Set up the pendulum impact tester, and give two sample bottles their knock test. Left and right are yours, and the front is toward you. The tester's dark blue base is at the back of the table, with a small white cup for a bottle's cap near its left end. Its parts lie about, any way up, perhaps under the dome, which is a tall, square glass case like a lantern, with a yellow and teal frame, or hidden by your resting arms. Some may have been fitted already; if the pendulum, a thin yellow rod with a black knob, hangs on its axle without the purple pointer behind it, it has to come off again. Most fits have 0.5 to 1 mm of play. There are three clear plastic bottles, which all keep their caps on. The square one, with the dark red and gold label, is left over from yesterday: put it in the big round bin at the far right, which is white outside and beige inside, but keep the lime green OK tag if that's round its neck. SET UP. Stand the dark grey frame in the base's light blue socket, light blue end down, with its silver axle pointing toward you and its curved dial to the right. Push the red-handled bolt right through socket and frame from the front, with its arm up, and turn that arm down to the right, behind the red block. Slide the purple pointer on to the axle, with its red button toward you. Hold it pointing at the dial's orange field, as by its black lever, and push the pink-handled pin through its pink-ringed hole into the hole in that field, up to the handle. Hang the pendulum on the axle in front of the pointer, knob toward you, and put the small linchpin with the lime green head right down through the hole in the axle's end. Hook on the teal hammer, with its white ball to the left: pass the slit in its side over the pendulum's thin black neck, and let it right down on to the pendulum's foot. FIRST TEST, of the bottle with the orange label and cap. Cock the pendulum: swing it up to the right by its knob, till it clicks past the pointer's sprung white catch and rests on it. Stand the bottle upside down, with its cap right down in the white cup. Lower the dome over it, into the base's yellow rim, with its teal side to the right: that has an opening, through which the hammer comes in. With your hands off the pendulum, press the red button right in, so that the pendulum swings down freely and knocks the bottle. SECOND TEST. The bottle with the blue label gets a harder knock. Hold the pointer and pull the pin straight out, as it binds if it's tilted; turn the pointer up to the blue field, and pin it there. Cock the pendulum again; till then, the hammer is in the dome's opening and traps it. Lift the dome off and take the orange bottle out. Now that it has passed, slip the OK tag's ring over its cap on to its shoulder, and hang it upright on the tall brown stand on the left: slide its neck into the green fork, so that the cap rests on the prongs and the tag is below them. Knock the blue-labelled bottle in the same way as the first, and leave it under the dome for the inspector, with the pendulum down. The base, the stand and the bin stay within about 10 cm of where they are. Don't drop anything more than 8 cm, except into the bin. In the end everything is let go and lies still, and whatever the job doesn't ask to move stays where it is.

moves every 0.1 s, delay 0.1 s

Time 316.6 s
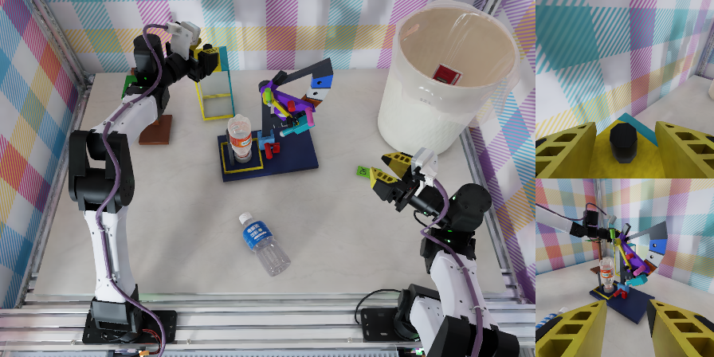C559 R552676363426495567567502574037 L463676453559516579580500440053

L503517507495500500500
L502517507495500499500
L502516505496500499500
L502511503496500499500
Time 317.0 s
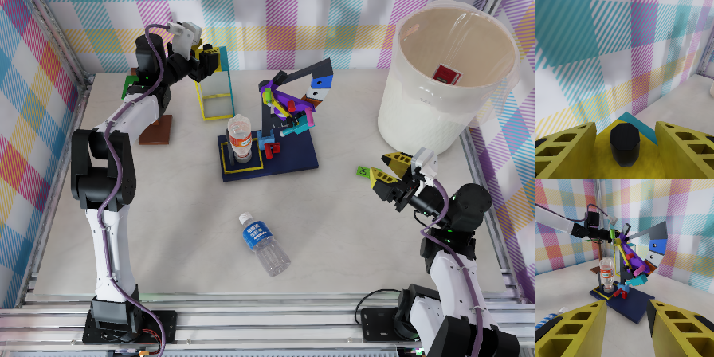C559 R552676363426495567567502574037 L463679454559518579580499440053

L501504501
L501498501
L500496500
L500497500
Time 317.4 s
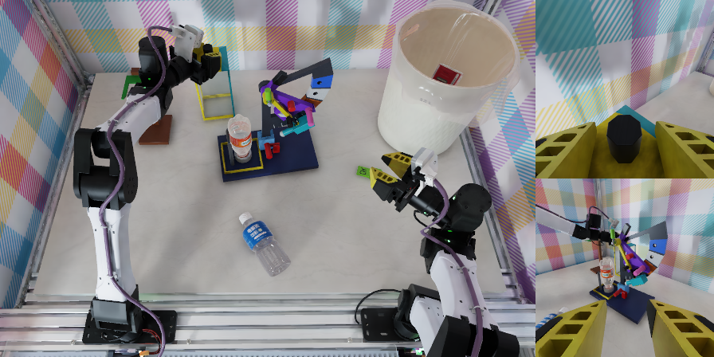C559 R552676363426495567567502574037 L463681455559519578580497440053

L500498500
hold
hold
L500498500
L500498500
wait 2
L500498500501500500460
L500499500501500500460
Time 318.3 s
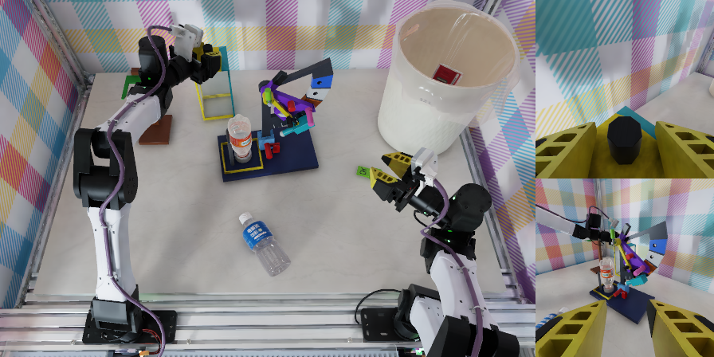C559 R552676363426495567567502574037 L463680455559519578580496440033

L500499500501500500467
L500499500501500501477
L500499500501500501477
L500499500501500500477
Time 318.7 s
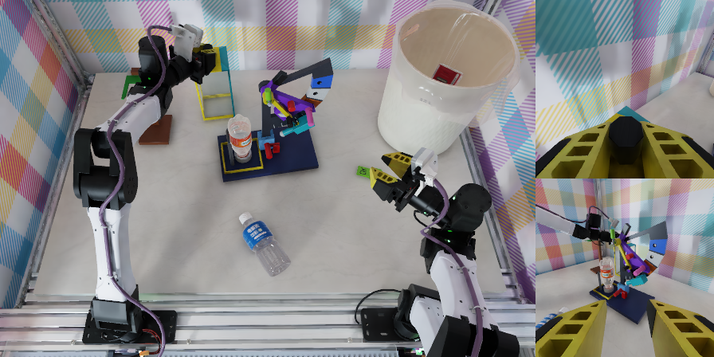C559 R552676363426495567567502574037 L463680455559519578580496440024

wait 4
L500489499
L500478499
L500467499
L500455498
L500439494503500500490
L500427490505500500490
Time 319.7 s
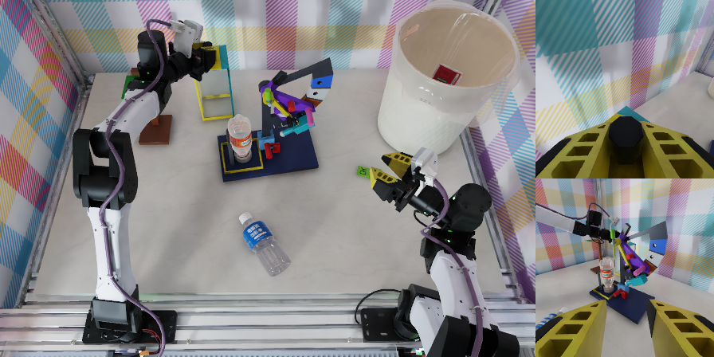C559 R552676363426495567567502574037 L463677456559523578580494441024

L500415481505500500490
L500425480506500500490
L499413473507500500490
L499421475508500499490
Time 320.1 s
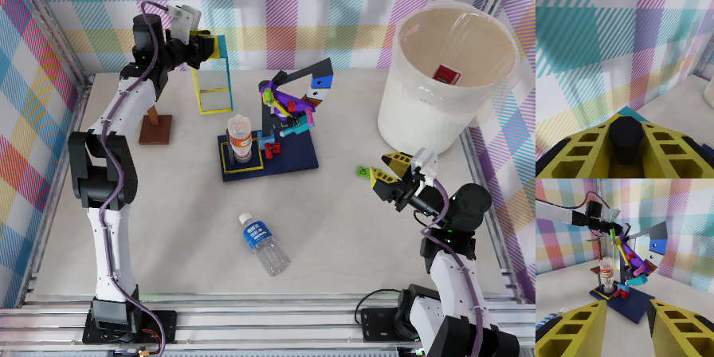C559 R552676363426495567567502574037 L463669454558526577581492441024

L499427479510500499490
L499416471511500499490
L499425473510500499490
L499429476510500499490
